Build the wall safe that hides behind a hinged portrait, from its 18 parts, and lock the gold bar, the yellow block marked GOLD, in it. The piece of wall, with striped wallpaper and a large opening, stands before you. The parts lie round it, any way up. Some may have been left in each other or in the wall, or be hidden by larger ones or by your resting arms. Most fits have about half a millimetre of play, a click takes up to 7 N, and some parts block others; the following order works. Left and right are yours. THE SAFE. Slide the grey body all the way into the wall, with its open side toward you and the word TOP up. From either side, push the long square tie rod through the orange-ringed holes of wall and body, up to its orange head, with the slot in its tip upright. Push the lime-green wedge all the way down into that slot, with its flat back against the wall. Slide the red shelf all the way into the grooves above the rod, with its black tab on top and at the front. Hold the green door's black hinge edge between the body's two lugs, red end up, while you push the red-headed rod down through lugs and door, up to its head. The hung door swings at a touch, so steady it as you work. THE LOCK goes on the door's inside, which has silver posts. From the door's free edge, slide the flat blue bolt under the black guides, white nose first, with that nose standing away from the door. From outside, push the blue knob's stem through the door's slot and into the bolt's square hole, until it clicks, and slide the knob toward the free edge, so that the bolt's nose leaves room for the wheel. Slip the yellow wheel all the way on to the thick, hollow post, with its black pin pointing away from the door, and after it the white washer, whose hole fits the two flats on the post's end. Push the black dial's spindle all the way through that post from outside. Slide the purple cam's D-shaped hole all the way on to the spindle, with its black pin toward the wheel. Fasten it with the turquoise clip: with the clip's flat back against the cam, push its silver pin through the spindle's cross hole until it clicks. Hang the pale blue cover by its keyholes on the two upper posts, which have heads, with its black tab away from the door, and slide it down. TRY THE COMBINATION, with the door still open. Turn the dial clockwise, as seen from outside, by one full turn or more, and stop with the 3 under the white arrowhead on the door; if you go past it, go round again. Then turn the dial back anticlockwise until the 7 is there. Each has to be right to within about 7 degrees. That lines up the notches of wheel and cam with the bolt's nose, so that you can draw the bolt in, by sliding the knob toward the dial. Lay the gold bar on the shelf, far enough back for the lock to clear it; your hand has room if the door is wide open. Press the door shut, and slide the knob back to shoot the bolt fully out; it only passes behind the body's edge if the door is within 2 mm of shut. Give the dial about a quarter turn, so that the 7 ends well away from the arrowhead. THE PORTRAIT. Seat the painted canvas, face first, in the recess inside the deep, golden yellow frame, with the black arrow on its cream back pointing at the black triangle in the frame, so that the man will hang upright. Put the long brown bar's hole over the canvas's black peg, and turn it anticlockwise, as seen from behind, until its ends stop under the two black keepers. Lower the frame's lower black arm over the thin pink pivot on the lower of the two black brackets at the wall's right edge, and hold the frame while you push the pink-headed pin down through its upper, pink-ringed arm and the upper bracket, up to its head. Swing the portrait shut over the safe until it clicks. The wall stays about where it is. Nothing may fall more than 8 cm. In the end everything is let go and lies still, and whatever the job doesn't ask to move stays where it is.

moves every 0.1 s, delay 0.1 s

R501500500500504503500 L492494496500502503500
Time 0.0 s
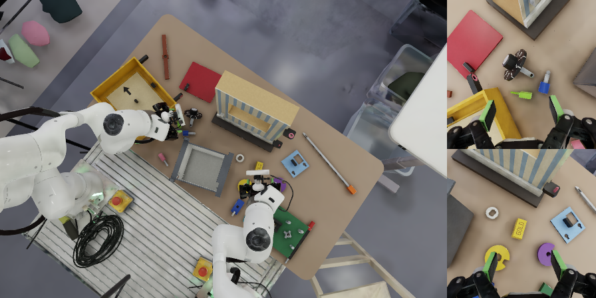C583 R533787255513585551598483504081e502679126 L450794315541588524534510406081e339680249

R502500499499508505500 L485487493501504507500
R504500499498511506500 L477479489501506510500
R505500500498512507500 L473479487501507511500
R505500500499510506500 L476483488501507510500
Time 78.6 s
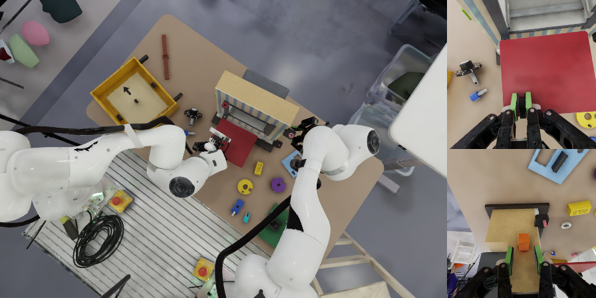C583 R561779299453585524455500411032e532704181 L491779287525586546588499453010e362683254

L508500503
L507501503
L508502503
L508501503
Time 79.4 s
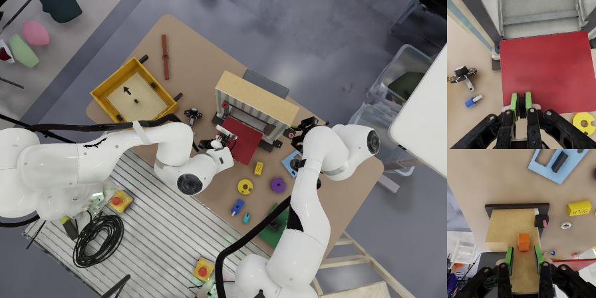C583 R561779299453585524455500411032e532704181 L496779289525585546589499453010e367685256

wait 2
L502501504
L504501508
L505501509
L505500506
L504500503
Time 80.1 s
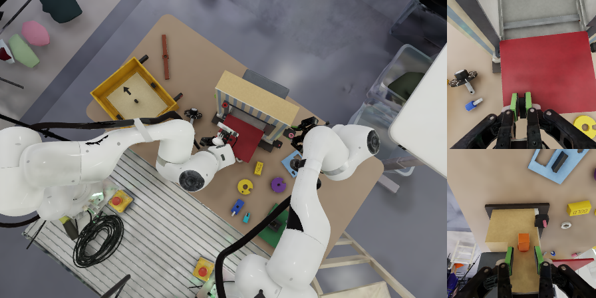C583 R561779299453585524455500411032e532704181 L497780292524586546589500454010e368686257

L503500504
L502502504
L502503504
L502502504
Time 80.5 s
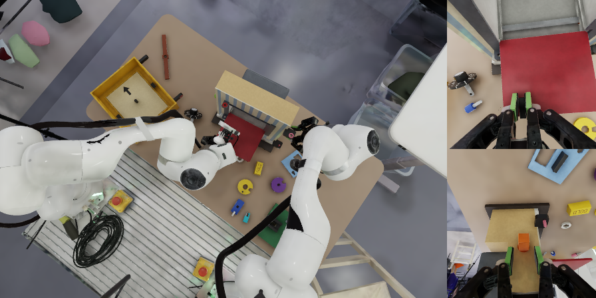C583 R561779299453585524455500411032e532704181 L498780293525586546588500453010e369686257

L503501505
L503500506
L503500506
L502501504
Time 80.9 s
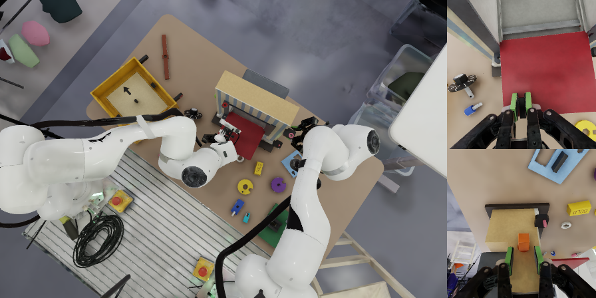C583 R561779299453585524455500411032e532704181 L498780294525586546588500453010e370686258

L501500502
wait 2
L502500504
L504500506
L505500508501500499490
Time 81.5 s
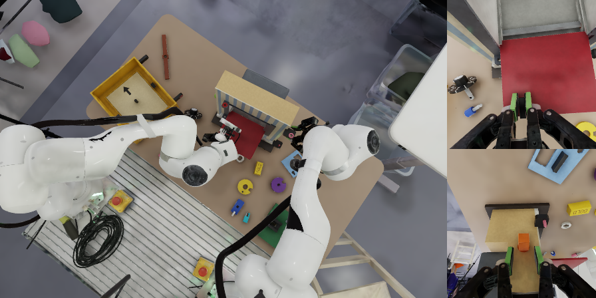C583 R561779299453585524455500411032e532704181 L499780296525586546588500453010e370687258

L504500507
L504500506
L504499507
L505500508
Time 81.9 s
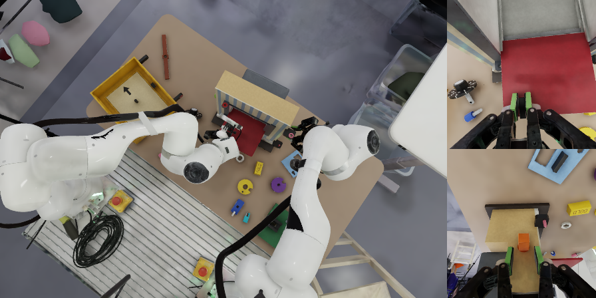C583 R561779299453585524455500411032e532704181 L500780298525585547588499453010e371687259

L504500507
L504500507
L504500507
L505500508
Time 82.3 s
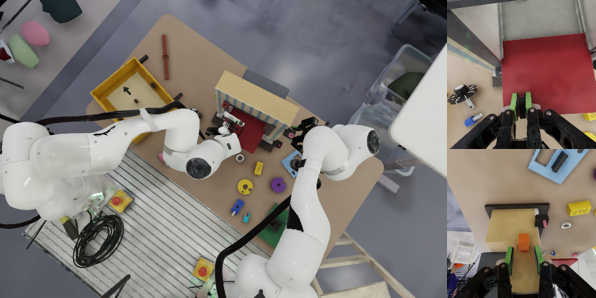C583 R561779299453585524455500411032e532704181 L502780301525585547588499453010e373688260

L505500508
L504500506
L504500506
L504501508
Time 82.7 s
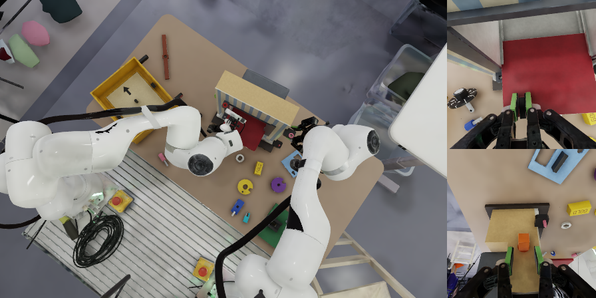C583 R561779299453585524455500411032e532704181 L503780303525585547589499453010e374689261

L505501509
L504501507
L503500505
L501500502
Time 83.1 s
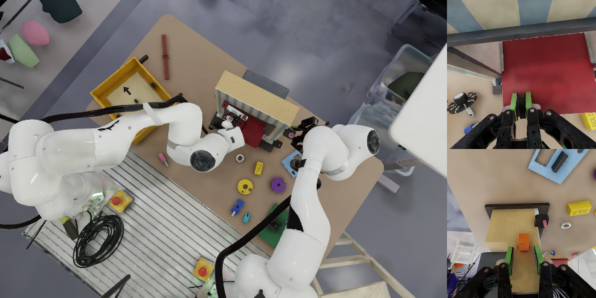C583 R561779299453585524455500411032e532704181 L505780306525585547588499453010e375689263

hold
hold
hold
L500501500500500500514
L500501500500500500511
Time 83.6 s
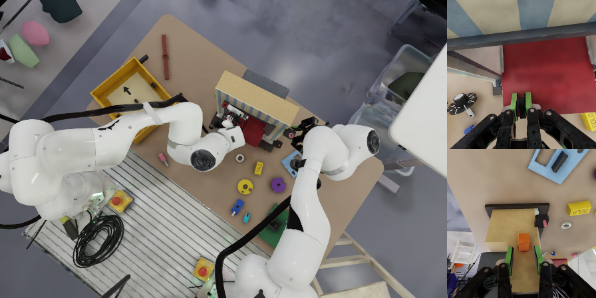C583 R561779299453585524455500411032e532704181 L505780307525585547588499453010e376690263

L500501500500500500511
hold
hold
hold
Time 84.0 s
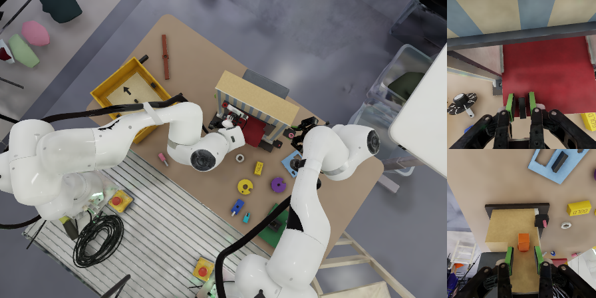C583 R561779299453585524455500411032e532704181 L505780307525585547588499453021e375689262

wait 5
L499498498504500497500
L498497496509500495500
L495497493511500494500
L495496494511499495500
L496498497511500495500
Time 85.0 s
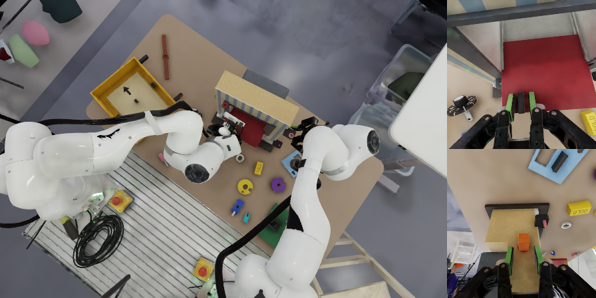C583 R561779299453585524455500411032e532704181 L504779305531577556588499453021e374688260

L496500496511500494500
L495501495511499494500
L495500496511499495500
L497501498506500497500
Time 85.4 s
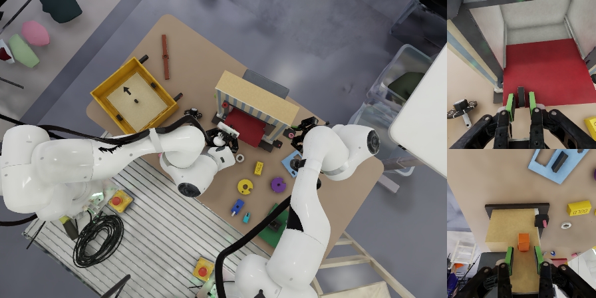C583 R561779299453585524455500411032e532704181 L503779303536564567588500453021e372687258

L499501499502500499479
L499500501499500500479
L499501501500500500481
L499501500500500500490
